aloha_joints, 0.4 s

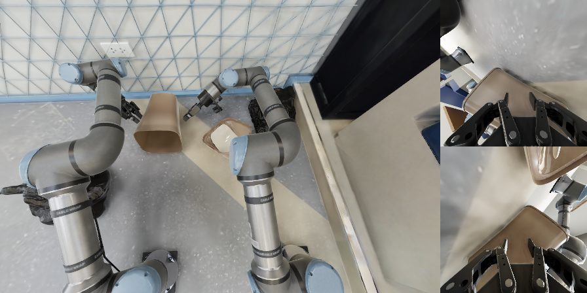R joints 98 -22 33 -51 -35 87, 667 186 81, -55 75 -37, -67 -13 74, 52. L joints 104 -22 27 -45 -123 -72, 661 419 82, -49 -67 -55, 79 -8 -61, 53. Camera 179 39 823, 40 -3 -92, -3 -100 2
[1.808, -0.389, 0.464, -0.783, -2.141, -1.254, 0.60, 1.717, -0.383, 0.577, -0.898, -0.611, 1.517, 0.60]

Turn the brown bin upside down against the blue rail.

[1.796, -0.414, 0.523, -0.821, -2.149, -1.263, 0.60, 1.726, -0.378, 0.574, -0.909, -0.604, 1.528, 0.60]
